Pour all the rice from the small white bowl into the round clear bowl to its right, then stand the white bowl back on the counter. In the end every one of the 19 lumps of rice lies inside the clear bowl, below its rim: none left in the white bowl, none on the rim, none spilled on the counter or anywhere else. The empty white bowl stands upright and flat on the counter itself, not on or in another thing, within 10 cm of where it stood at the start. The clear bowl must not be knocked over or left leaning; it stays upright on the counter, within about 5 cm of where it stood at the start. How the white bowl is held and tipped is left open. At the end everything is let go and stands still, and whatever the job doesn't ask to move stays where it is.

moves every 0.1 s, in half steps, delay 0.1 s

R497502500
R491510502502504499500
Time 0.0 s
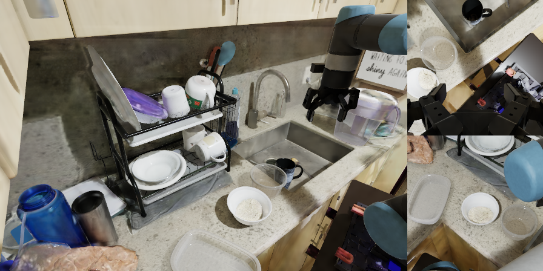C531 R594579402500600496600500496085

R481520503504508499500
R471532503507512499500
R463542500507514499500
R455552499510518499500
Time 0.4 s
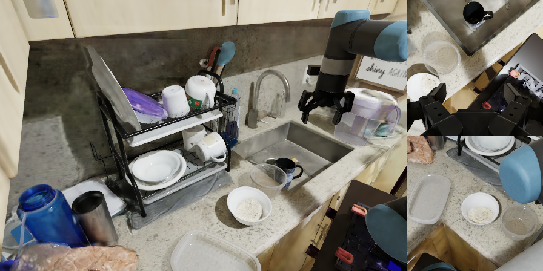C531 R590583403500600500600500490085

R447560493510520499500
R440568488514524501500
R437572478513526502500
R433574470515528506500
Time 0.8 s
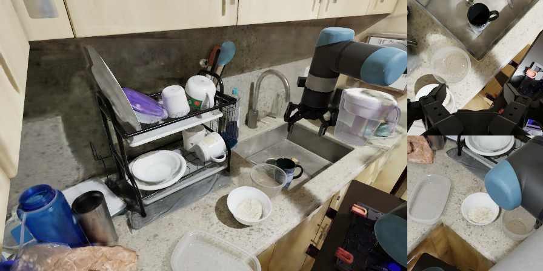C531 R579594402500600509597503475085

R432574460515528508500
R432576450515528511500
R437574441513530512500
R440572433511530517500
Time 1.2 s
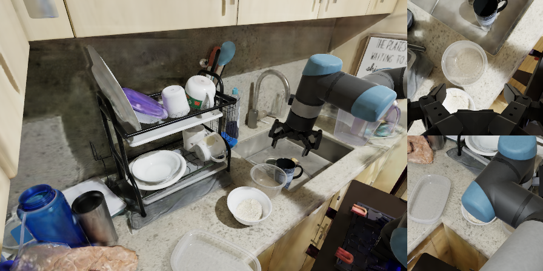C531 R566607394495598519590513458085

R448568426510530518500
R455564423508528519500
R464560420507528520500
R471554420507526520500
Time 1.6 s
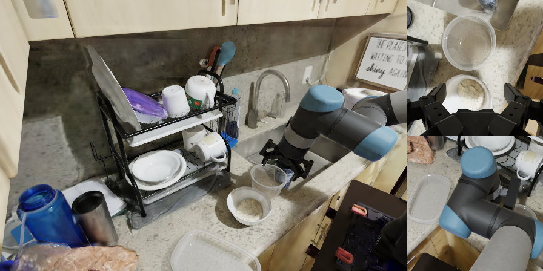C531 R556618380487595527578527443085

R480548420504524520500
R486542425503520519500
R493536433500518518500
R498530442499516517500
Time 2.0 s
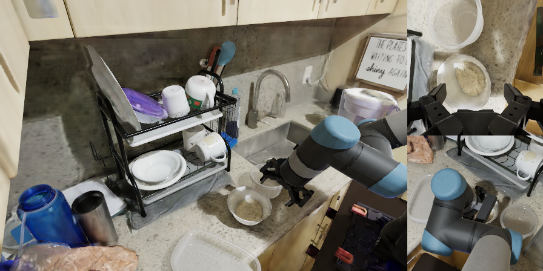C531 R553624369479593532566537435085

R501524452498514513500
R506518464499510508500
R505512478498506504500
R507508489
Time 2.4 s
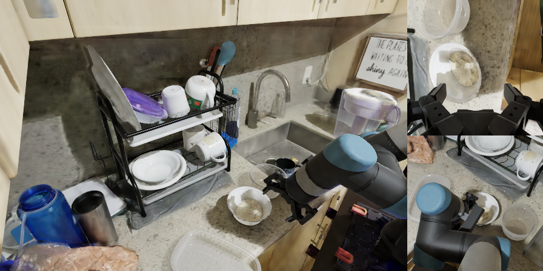C531 R552627361474591533557542430085

R505506496
R506506498
R503506497
R503506497
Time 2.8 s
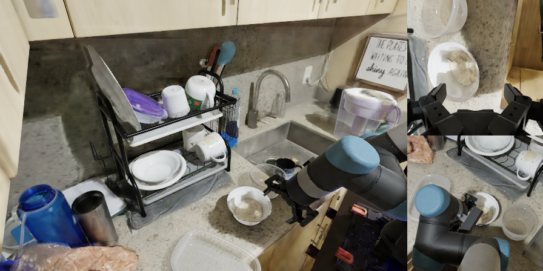C531 R552628360473591533556542429085

R503504497
hold
hold
hold
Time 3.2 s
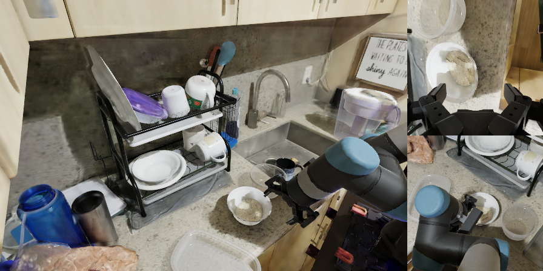C531 R553628360474591533557542429085

hold
R498508501
R497514503
R493524504502498499489
R491526505502500499489
R491530505500500500479
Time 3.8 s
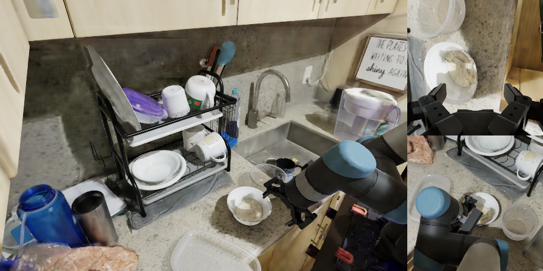C531 R552631360474591533557542429080

R492528506500500500489
R492528506500500500480
R492528506500500500489
R491530508500500500481
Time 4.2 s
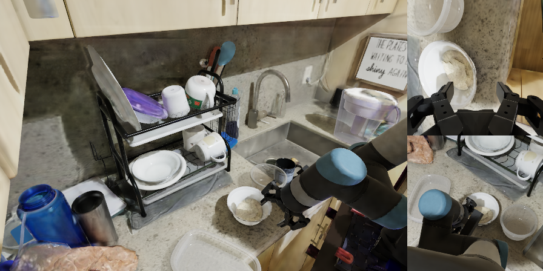C531 R550637361474591533557542429055

R492530509500500500490
R492530509500500500483
R492528509500500500491
R492526509500500500485
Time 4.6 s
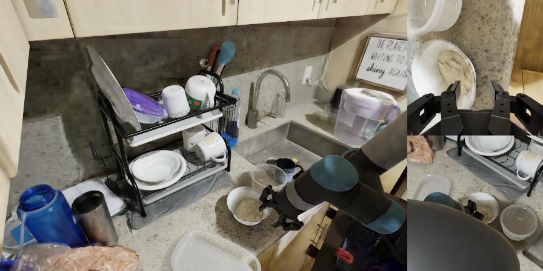C531 R549641363474591533557542430041

R492524509499500498492
R494518508498500501490
R494514505
R495508504500500500470
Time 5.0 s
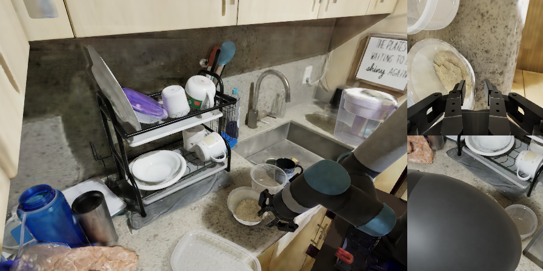C531 R548645364474591533557542429028

R497504503500500500473
R497500503500500500473
R498500501500500500488
R496494498500506500492
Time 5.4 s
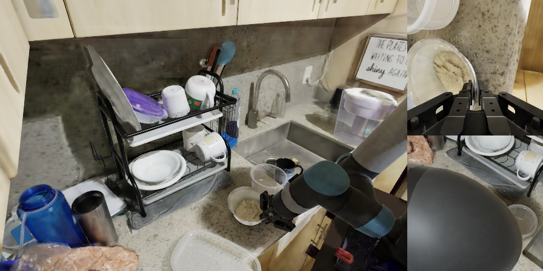C531 R548646364474591533557542429008

R493484495500514500492
R486468493500528500492
R482458491500536500492
R477450491501542502492
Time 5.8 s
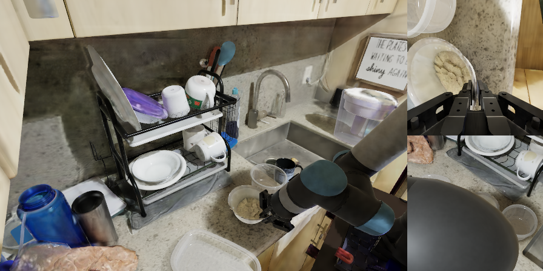C531 R547643363479591536549541423008

R475446492501542502492
R475442495501542502492
R476442497500542503492
R480452498500532503492
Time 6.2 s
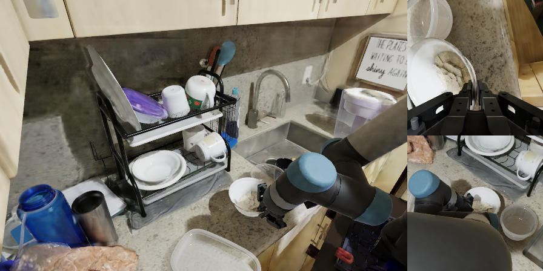C531 R543633362490591541524542412008

R483462499501524502492
R490478501501510502492
R493488501
R496494501
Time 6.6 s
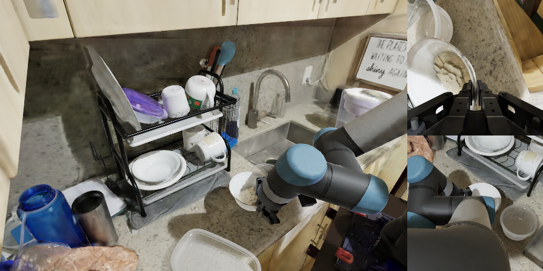C531 R541629361494591541514542410008

R497496500
R497496500
R496496501
R498496501
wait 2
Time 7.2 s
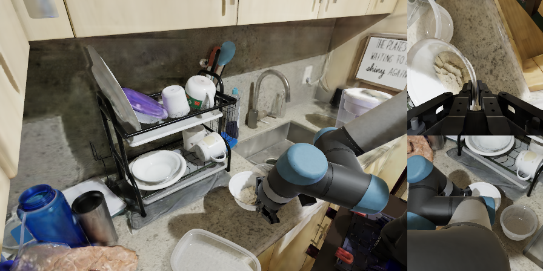C531 R541628361493591542514542410008

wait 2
R504494507493500504492
R508488512485500510492
R517476523473500518492
R520472527467500523492
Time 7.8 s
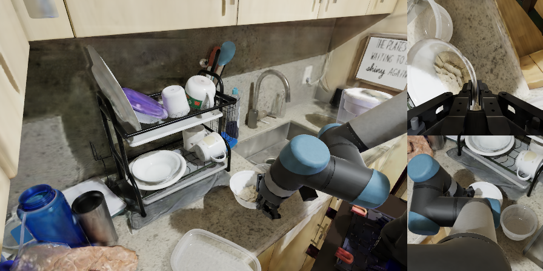C531 R542626363488593534512535407008

R524466532462500527492
R525466529462500527492
R525466529464500525492
R525466529464500525492
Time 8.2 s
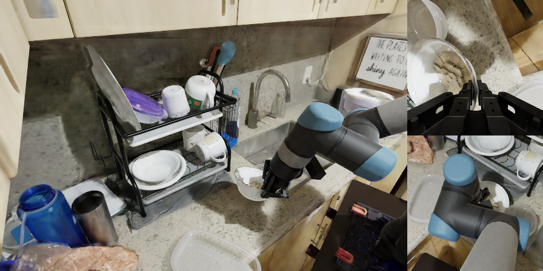C531 R546620368474596514508517402008

R525468529464500525492
R525468529462500527492
R523470530462500527492
R523470530462500527492
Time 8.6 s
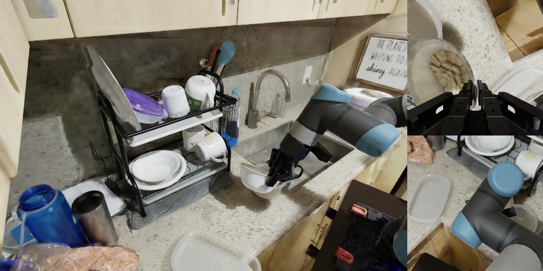C531 R550614374459591492507494400008

R522474529467500523492
R519478526471500519492
R517482523473500518492
R514482522474500519492
